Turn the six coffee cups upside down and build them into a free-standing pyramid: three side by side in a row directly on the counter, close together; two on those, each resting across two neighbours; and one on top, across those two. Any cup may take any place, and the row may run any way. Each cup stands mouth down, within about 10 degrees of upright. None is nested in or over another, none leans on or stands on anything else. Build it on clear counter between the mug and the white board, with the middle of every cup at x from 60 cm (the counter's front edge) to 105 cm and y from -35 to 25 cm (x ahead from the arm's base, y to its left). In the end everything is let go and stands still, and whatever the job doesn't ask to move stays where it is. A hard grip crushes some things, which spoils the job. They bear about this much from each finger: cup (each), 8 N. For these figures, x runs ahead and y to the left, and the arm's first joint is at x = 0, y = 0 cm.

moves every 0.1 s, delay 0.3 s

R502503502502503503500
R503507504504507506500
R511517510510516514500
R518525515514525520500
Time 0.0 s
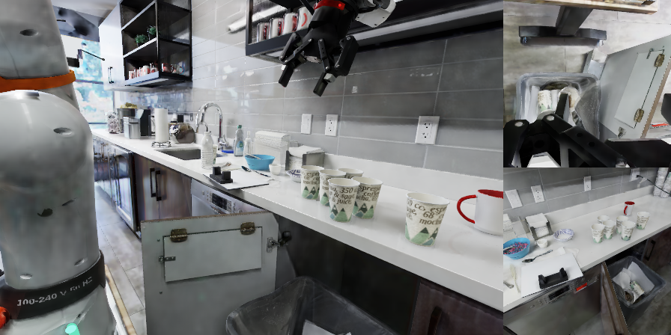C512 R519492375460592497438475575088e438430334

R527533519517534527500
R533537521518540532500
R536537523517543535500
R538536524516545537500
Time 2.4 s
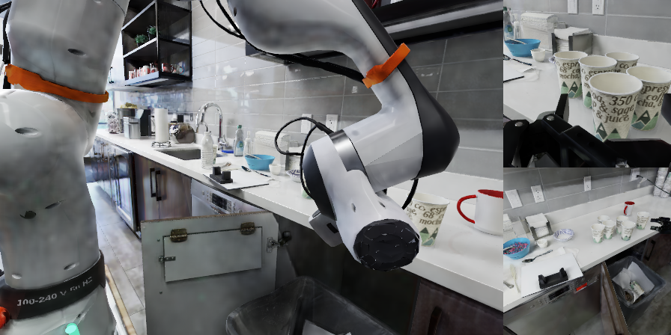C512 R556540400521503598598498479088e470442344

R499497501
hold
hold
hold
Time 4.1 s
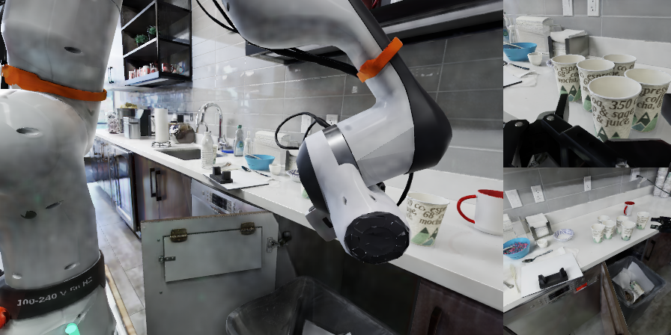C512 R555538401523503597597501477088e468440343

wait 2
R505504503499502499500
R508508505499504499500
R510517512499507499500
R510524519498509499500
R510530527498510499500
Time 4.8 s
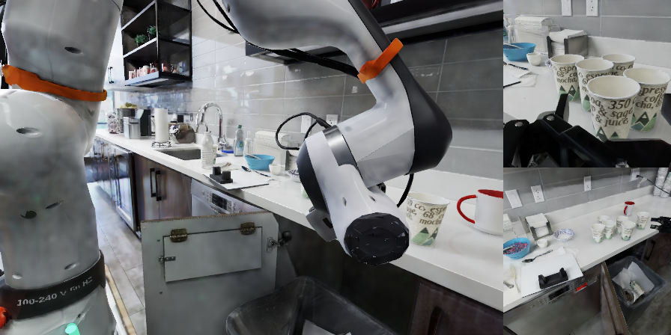C512 R557539401525503597597501475088e468441344

R509533531498511500500
R510534533498511500500
R511533534498511500500
R512529533498509499500
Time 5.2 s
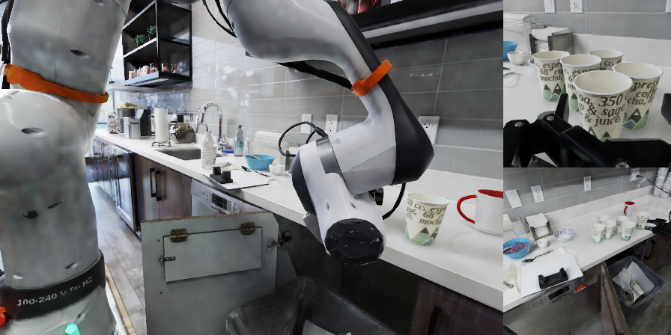C512 R561545408535503594594501465088e471443348

R513526533498506499500
R514521532498504499500
R516517530
R515513526
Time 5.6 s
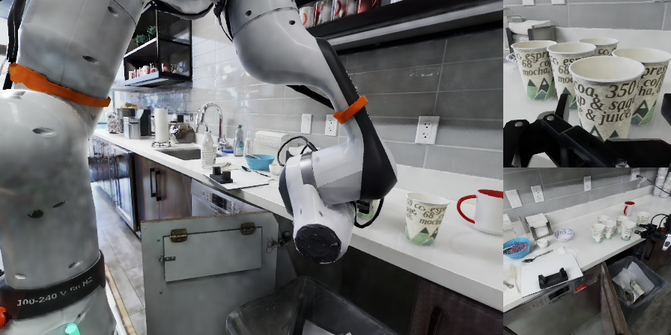C512 R563553417543503590590502457088e474447354

R514509523
R512506517
R510503513
R508501509
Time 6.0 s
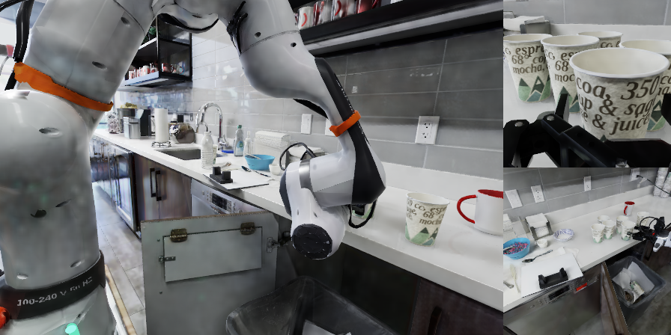C512 R566557426545503589589502455088e476451359

R506500506
R504500503
R502501501
R502502500
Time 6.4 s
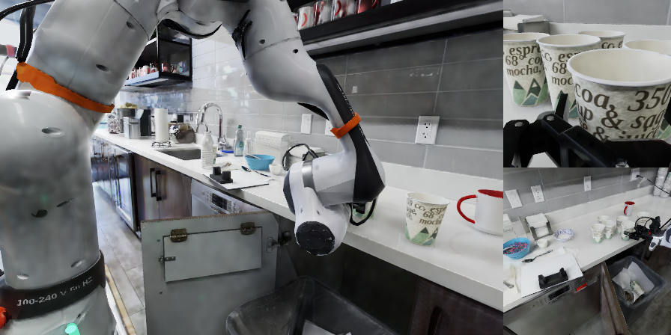C512 R568557430545503589589501455088e477452361

R501502500
hold
hold
hold
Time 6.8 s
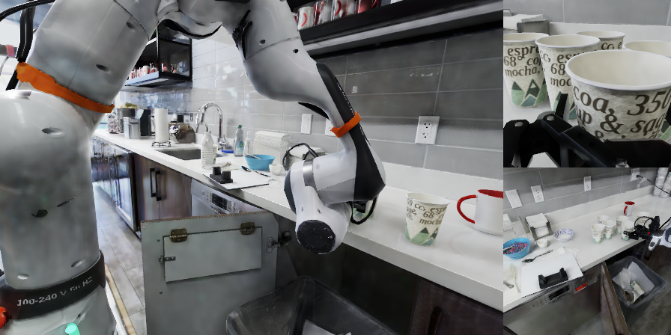C512 R569557431545504589589500455088e477452361

hold
hold
hold
R500498500501500500487
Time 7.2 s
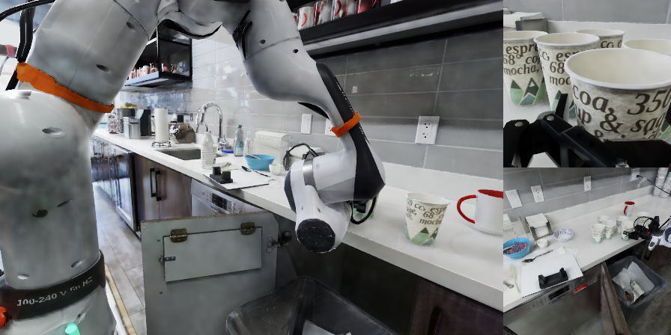C512 R569558431546504589589500454088e477452361

R500498500501500499487
R500498500501500499490
hold
hold
hold
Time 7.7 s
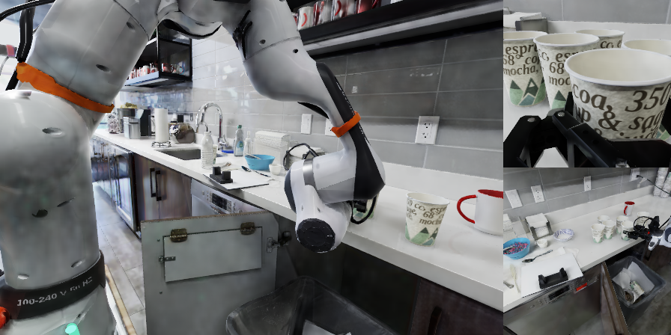C512 R569558431546504589589500454075e477452361

R497494499
R494490498
R488478498501499500500
R482466498
R473453500497498494500
R465446502493497487500
R458444509485495472500
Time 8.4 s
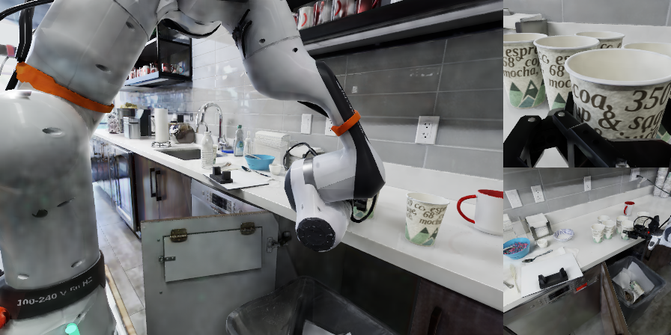C512 R569556431546503589589500454075e476451361

R453445515479493460500
R449451524474491448500
R447457529471489440500
R446467535471489435500
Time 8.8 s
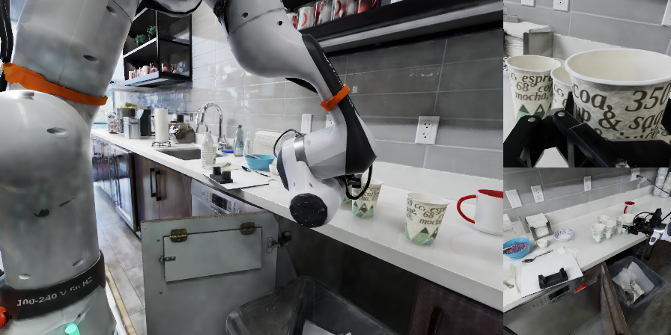C512 R564542434545501590588480456075e468444357

R446475538472489432500
R445488542475489430500
R445498545477489429500
R447510544480490430500
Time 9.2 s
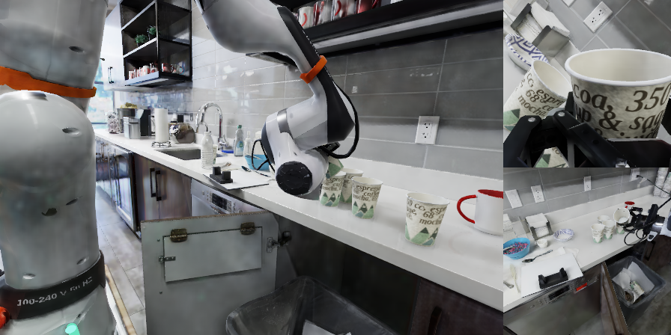C512 R551529445537499593560424476075e457438354

R461511531486492448500
R463519532488492447500
R465527533490493444500
R473524527493494454500
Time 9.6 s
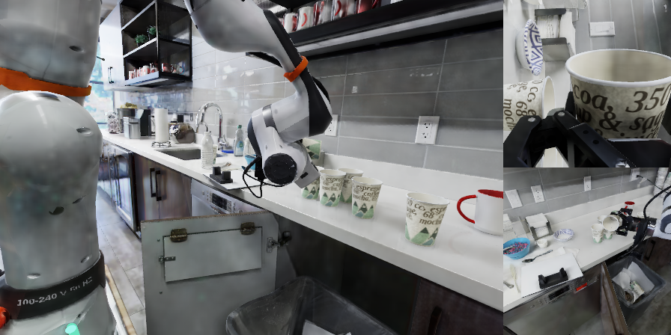C512 R534528461523499597490401501075e454437357

R471532534492494449500
R473537536492495444500
R480530530495496454500
R478538534495495449500
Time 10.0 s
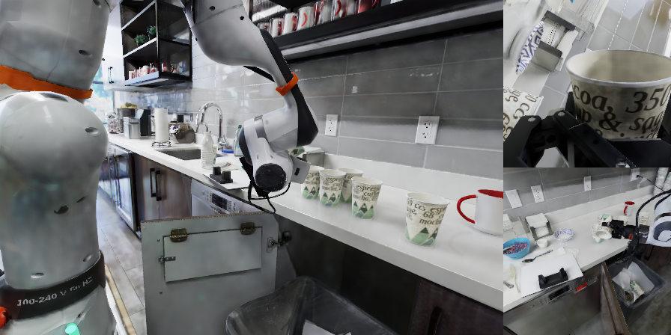C512 R525534468516498599448415507075e455439362

R480543533495496447500
R479548534495496443500
R484547529497497455500
R489543522498497466500
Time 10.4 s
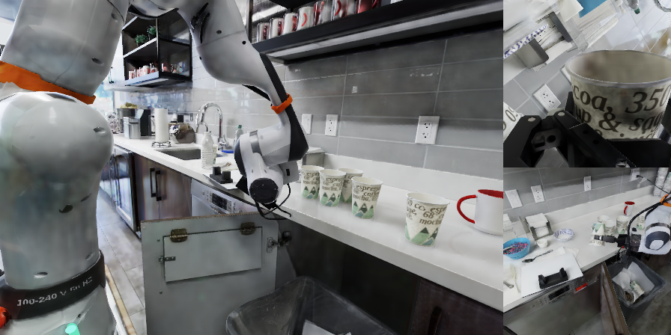C512 R516543477511497599413451508075e458445370

R497533514499498479500e498527535
R502523508499499488500e493521529
R503512505500499493500
R501505504500499496500
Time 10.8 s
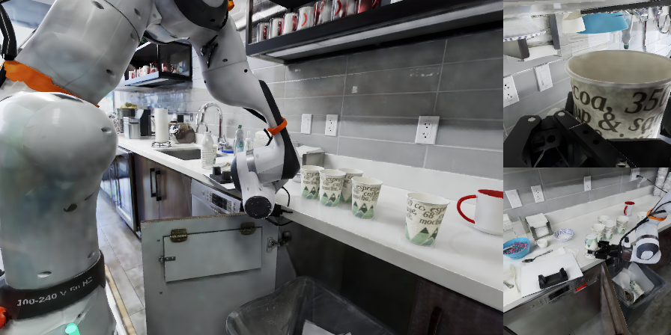C512 R510556484506497600401492506075e461453381

R502500502501499497500
R503499500
R503499499
R502500500
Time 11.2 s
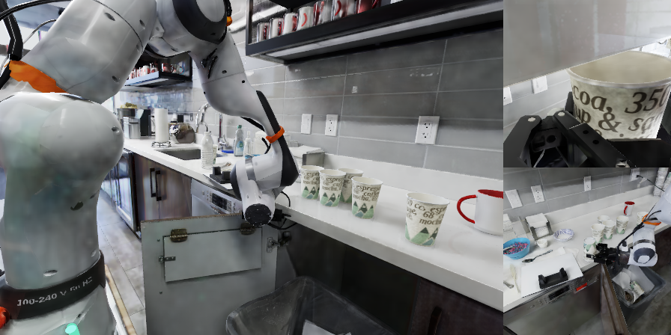C512 R510561486506498600400498506075e460457386

hold
hold
hold
hold
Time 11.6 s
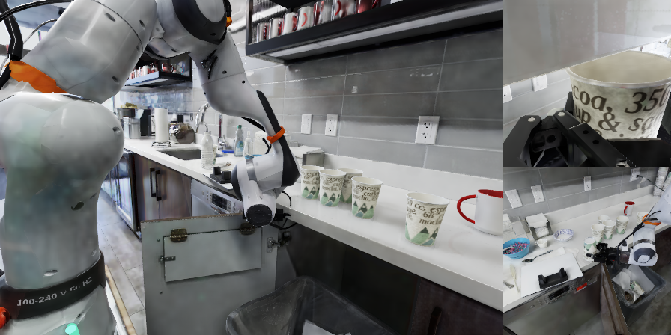C512 R511561486506497600400499506075e459458387

hold
hold
hold
R500502500
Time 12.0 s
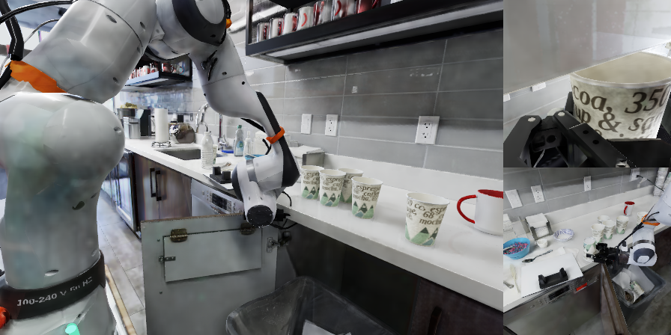C512 R510561486505497600400500505075e459458388

R500505502
R500508504
R501510506e492510515
R500510505e489511516
R498510505
R498508504
R501505502
R504501500500501503513e490504508
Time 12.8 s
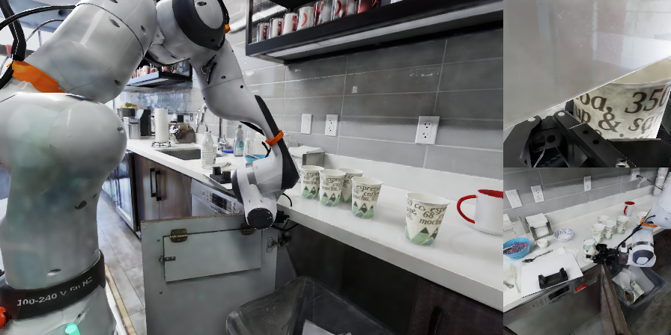C512 R510564487505496600400502505075e458461390

R504499499500501503513e488503508
R502500500500500503510
R499501500500500503500
R498501496499499503500
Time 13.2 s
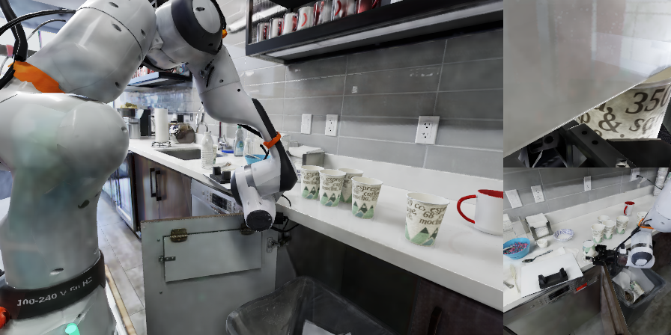C512 R511564487506496600400503506087e456462393

R497501492499499503500
R497497483499499503500e490495501
R494494476e488492498
R494491465500499507500
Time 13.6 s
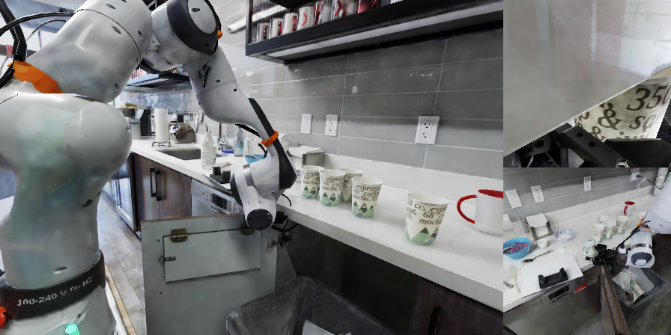C512 R511564488505497600400503505088e453462394

R494489459500500511500
R501484447501501526500
R506478437501501539500
R518473426503503556500
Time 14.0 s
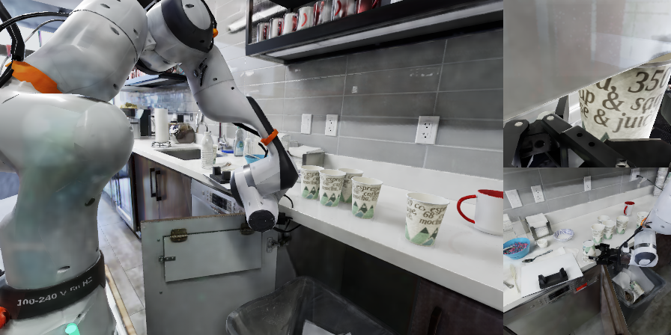C512 R511563483505497600400501505088e452462394

R528470417505505568500
R539468412508507575500
R542468414510508576500
R528475437508506557500
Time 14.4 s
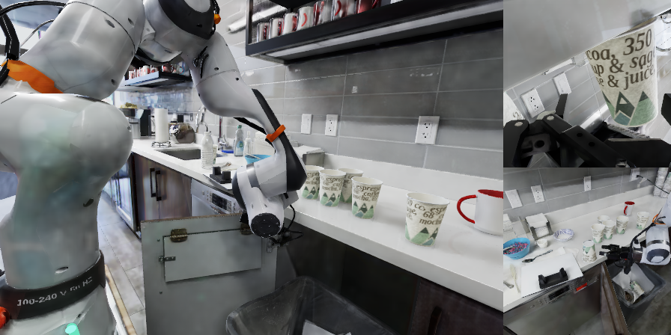C512 R519560464509499600411455508088e455456386

R530477445510506556500
R517485465507504541500
R526486461508505548500
R518490470506503538500
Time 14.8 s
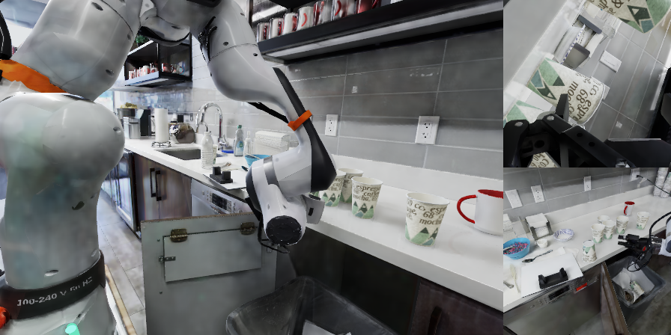C512 R534553442519499598456411508088e462449375

R530488462509505546500
R524490470507504536500
R535488463510505545500
R526491472508503536500
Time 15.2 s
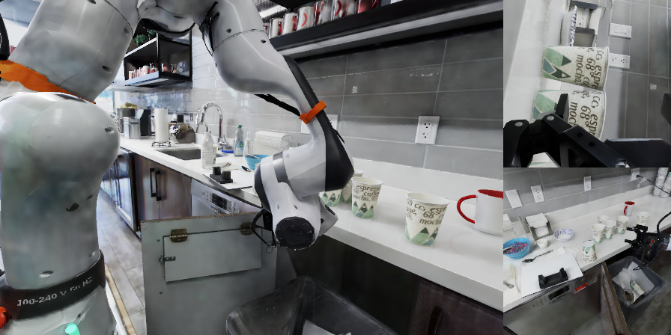C512 R541550434524499597491400501088e464447370

R534490468511505546500
R525493476509503537500
R532493472512505545500
R524494478509503537500
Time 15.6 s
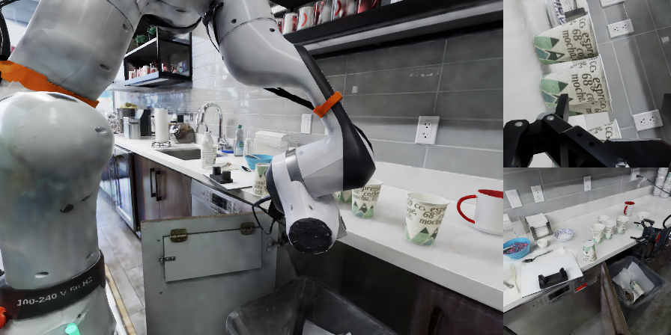C512 R552547423531500595533406489088e467446365

R531494477514505545500
R523496483511503536500
R530495482515505544500
R522499487512504536500
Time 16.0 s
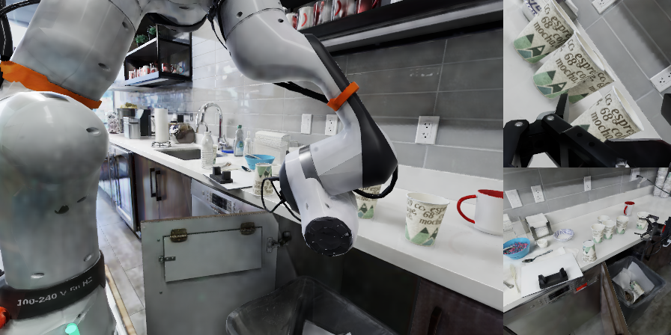C512 R562545416536501593565428476088e469446362

R524500490515504541500
R526502493517505545500
R522505500515504540500
R518507506512503532500e508503493
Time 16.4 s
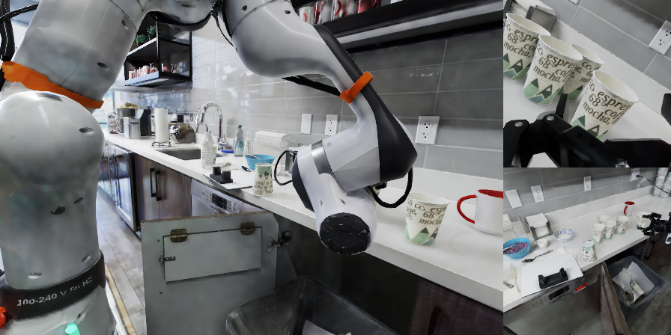C512 R569543412540501592582456465088e470447361

R512507509508502520500e507503495
R508507509504502512500
R507506504502502507500
R506505501501502505500
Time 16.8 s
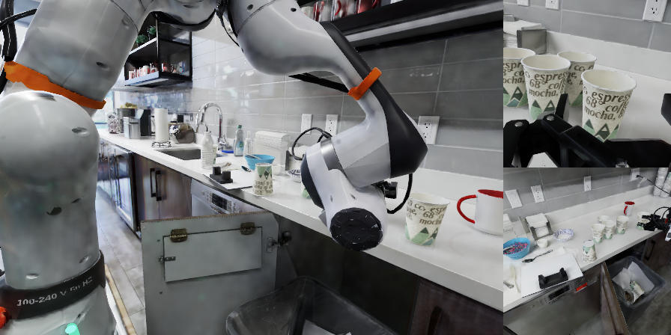C512 R574543413542502591591494458088e472447360

R505504499501502505500
R505503498500502504500
R505502498500502504500
R504502498500502504500
